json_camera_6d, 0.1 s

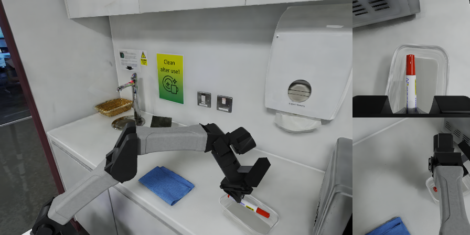R 204 262 670, 52 84 15, -66 50 -56, 15. Camera 597, -2 -91 -42
{"arm": {"position": [0.204, 0.262, 0.670], "rotation": [0.547, -0.196, -0.814, -0.657, 0.503, -0.562], "gripper": 0.015}}

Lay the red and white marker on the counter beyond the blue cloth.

{"arm": {"position": [0.184, 0.206, 0.692], "rotation": [0.538, -0.217, -0.815, -0.628, 0.541, -0.559], "gripper": 0.000}}
